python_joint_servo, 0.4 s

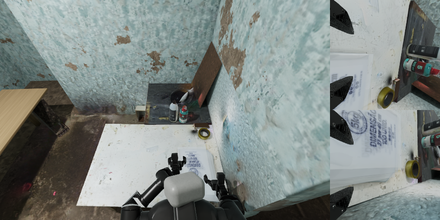R joints 38 -7 -14 -142 -16 49 1, 342 -317 92, 77 -4 -64, -5 -100 0, 92. L joints -18 13 -48 -106 56 28 59, 493 -52 128, 80 -16 -57, -7 -98 17, 92. Camera -59 78 1353, 67 -3 -75, -5 -100 0
right.servo_j([0.671, -0.128, -0.252, -2.475, -0.278, 0.848, 0.019])
right.gripper.move(0.092)
left.servo_j([-0.312, 0.227, -0.839, -1.843, 0.986, 0.485, 1.029])
left.gripper.move(0.092)

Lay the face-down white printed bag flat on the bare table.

left.servo_j([-0.383, 0.232, -0.998, -1.790, 1.059, 0.464, 1.218])
